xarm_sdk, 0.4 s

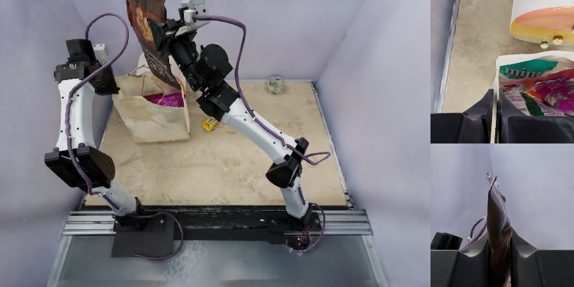R 388 155 575, 67 51 53, 68 -72 -17, 15. L 437 390 285, 67 11 -73, 18 -98 2, 4. Camera -108 12 857, 48 0 -88, 0 -100 0
right.set_servo_cartesian([387.5, 154.8, 574.8, -17.5, -56.2, -122.0])
right.set_gripper_position(145)
left.set_servo_cartesian([436.6, 390.3, 285.2, 178.6, -43.1, 11.6])
left.set_gripper_position(40)

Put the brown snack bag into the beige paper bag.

right.set_servo_cartesian([403.4, 152.0, 560.8, -17.6, -56.3, -120.5])
right.set_gripper_position(90)
left.set_servo_cartesian([436.7, 390.4, 285.1, 178.6, -43.1, 11.5])
left.set_gripper_position(0)
